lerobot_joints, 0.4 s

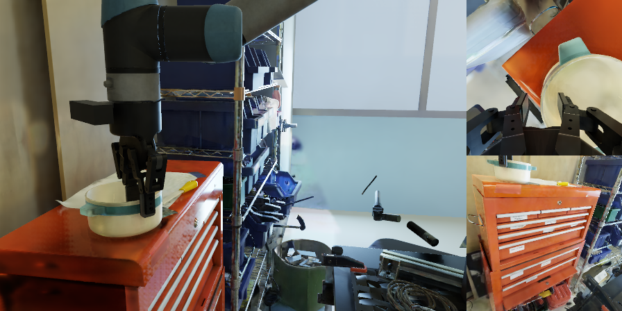R joints -167 -52 83 -121 -90 -42, 650 290 383, 0 0 -100, 82 -57 0, 39. Camera 370 791 581, 25 -94 -22, -97 -25 0
{"j1.pos": -166.8, "j2.pos": -51.9, "j3.pos": 82.6, "j4.pos": -120.6, "j5.pos": -90.1, "j6.pos": -42.1, "grip.pos": 46}

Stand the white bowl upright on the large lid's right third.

{"j1.pos": -166.8, "j2.pos": -52.4, "j3.pos": 82.7, "j4.pos": -120.3, "j5.pos": -90.1, "j6.pos": -42.1, "grip.pos": 0}
